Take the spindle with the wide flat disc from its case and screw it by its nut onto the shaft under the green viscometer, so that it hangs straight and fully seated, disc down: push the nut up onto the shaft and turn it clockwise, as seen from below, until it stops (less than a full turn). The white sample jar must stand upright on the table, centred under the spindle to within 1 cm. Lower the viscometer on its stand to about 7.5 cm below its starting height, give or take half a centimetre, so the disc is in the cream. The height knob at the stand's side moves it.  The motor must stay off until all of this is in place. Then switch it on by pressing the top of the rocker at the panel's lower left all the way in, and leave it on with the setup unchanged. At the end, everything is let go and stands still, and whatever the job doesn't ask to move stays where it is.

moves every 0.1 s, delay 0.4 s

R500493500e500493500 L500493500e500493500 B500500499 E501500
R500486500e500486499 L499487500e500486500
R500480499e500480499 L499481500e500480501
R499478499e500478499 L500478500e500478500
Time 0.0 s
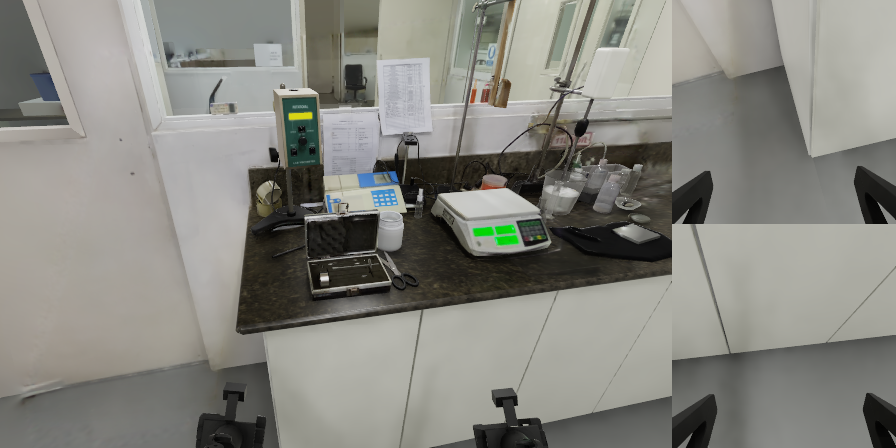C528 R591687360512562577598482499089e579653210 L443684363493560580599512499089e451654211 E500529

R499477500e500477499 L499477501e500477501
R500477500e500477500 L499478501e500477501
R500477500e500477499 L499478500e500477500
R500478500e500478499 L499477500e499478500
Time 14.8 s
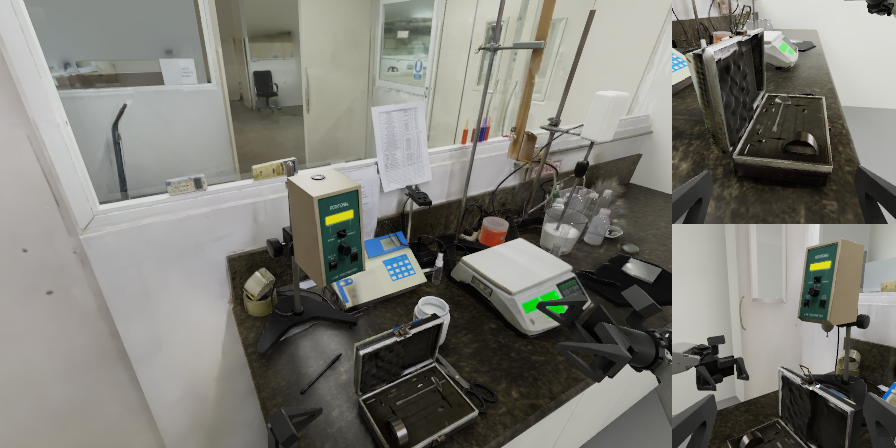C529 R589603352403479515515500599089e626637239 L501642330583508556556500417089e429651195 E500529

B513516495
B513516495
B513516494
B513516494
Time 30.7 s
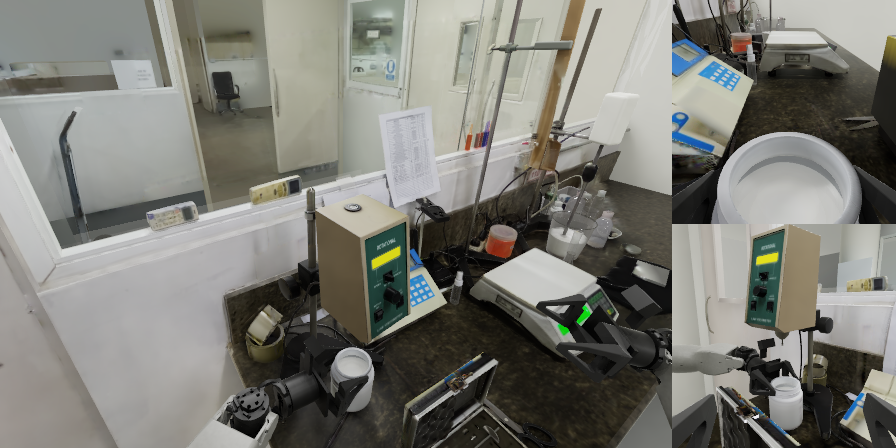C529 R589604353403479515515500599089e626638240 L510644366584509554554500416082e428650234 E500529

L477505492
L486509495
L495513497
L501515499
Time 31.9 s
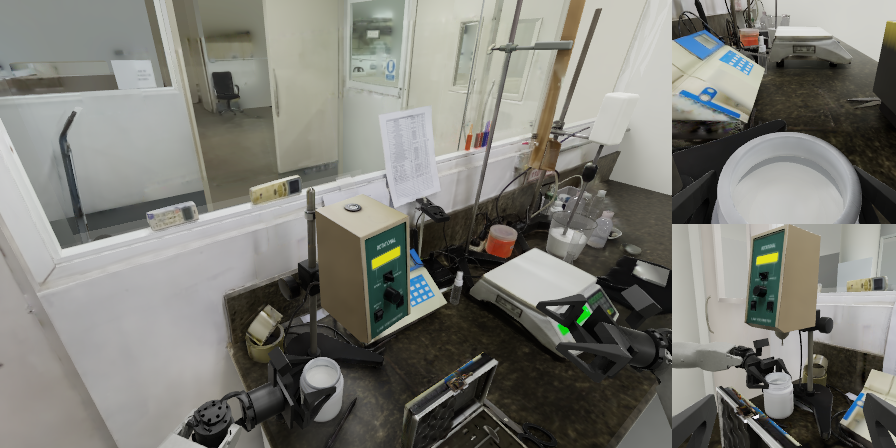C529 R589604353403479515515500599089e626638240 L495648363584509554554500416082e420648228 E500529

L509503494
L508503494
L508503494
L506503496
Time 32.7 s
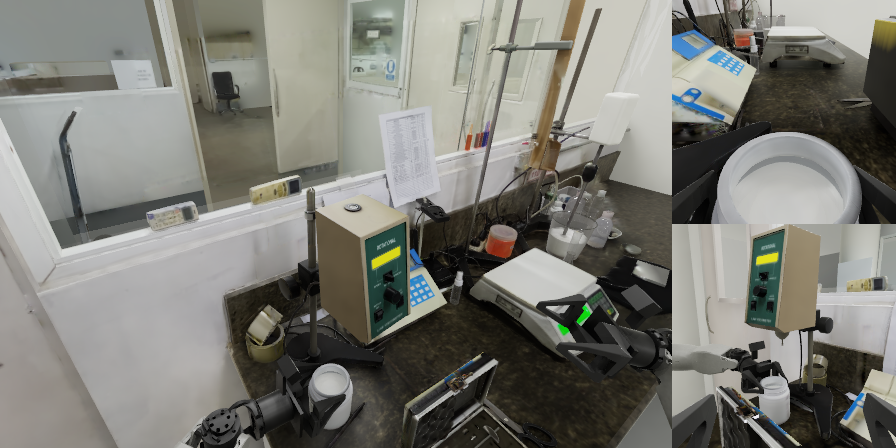C529 R589604353403479515515500599089e626638240 L500649359584509554554500416082e421649226 E500529

L502503499
L501503499
L501503499
L501503499
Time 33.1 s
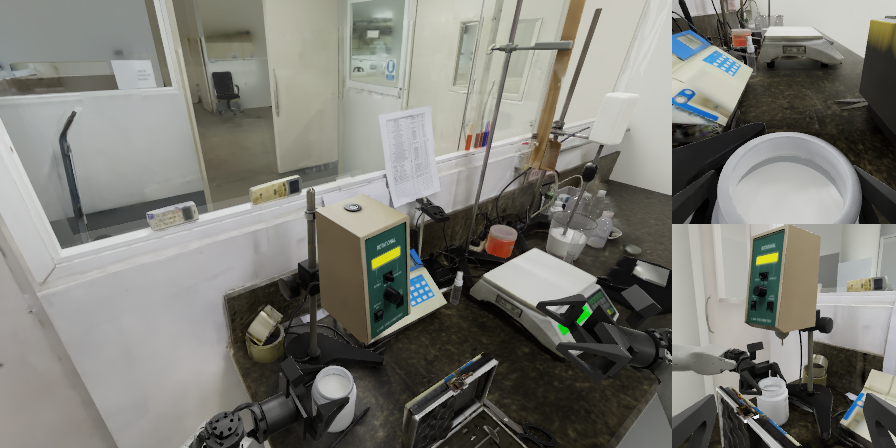C529 R589604353403479515515500599089e626638240 L501649358584509554554500416082e422650225 E500529

L501503499
L501503499
L501502499
hold
L503499501
L505496503
L510496506
L513495509
L515496511
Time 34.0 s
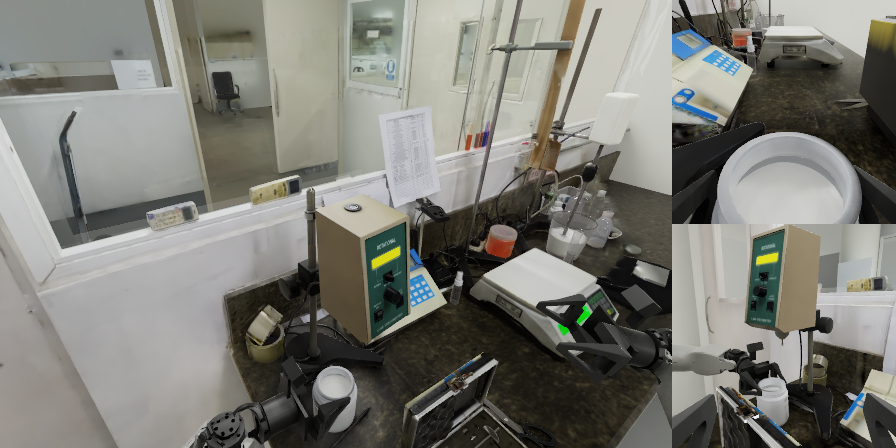C529 R589604353403479515515500599089e626638240 L502649358584509554554500416082e422650225 E500529

L513496510
L510496509
L508497507
L506497506
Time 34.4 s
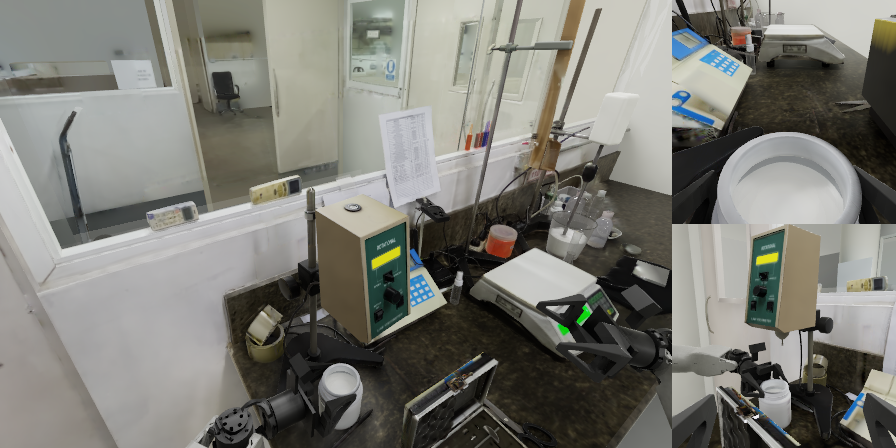C529 R589604353403479515515500599089e626638240 L505649360584510554554500416082e425650228 E500529

L506497506
L506498506
L504498505
L502499505
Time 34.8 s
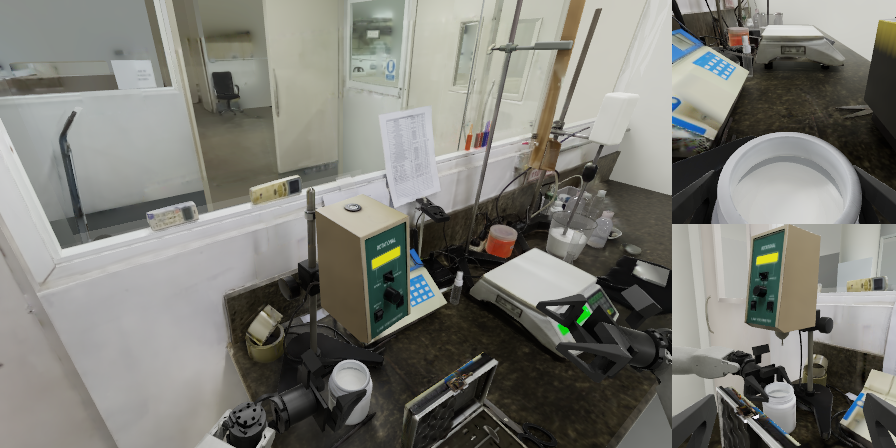C529 R589604353403479515515500599089e626638240 L510649362584510554554500416082e428651231 E500529

L502501504
L502501503
L501499502
hold
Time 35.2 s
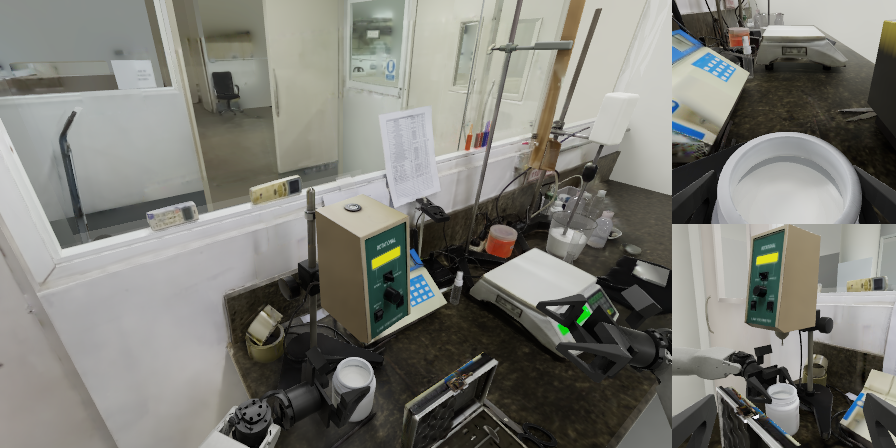C529 R589604353403479515515500599089e626638240 L512649364584510554554500416082e429651232 E500529

hold
hold
L499500501500500500514
L499499501500500500509
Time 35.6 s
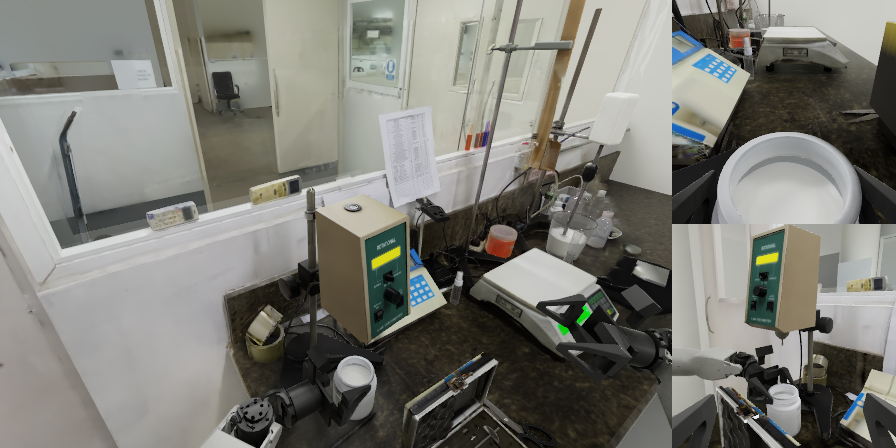C529 R589604353403479515515500599089e626638240 L512649364584509554554500416082e430651233 E500529

L500499501500500500509
hold
hold
hold
hold
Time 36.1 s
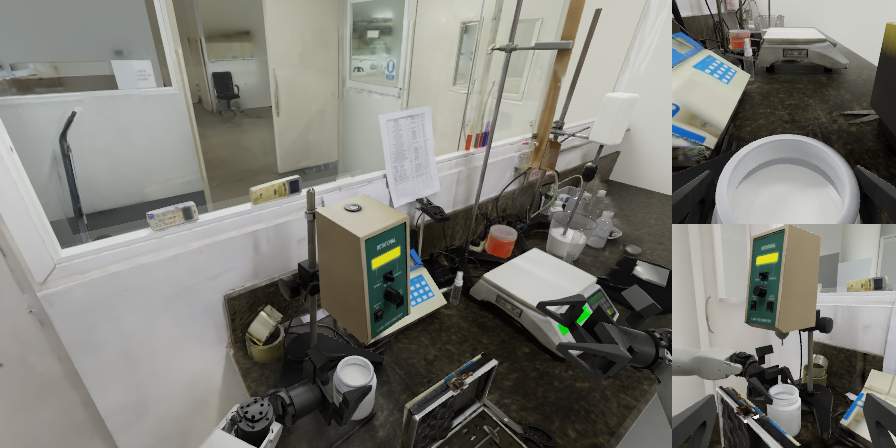C529 R589604353403479515515500599089e626638240 L512649365584509554554500416088e430651233 E500529

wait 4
R499505492496506494491 L489498492
R499512483492512488491 L478497486
R499518472489514484487 L471496482
R500520472489514485492e521493445 L467500481
R498515478491510489495e515494460 L481500487
R497515477491510488491e512493461 L486497485
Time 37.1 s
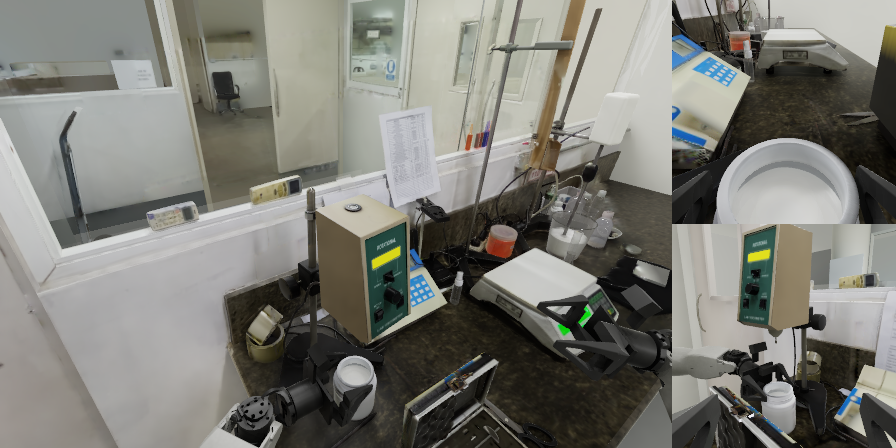C529 R589604353404483522522502598082e627638236 L511647364584508554554500416089e429651232 E500529

R498517476490512486491 L486491482
R498517472489513485486 L492483474501504498492
R497520472489514485491 L494480473501507498492
R497519472489514485486 L502478469501508498487
